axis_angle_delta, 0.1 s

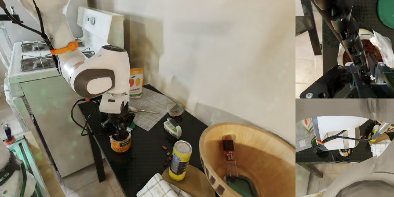R 367 -29 66, 0 1 -100, 100 -9 0, 22. Camera 124 -424 537, 59 60 -54, 73 -68 5

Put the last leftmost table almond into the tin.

position: 0.1 -0.2 2.9; rotation: -0.01 0.04 1.00 0.5; gripper: 2.3
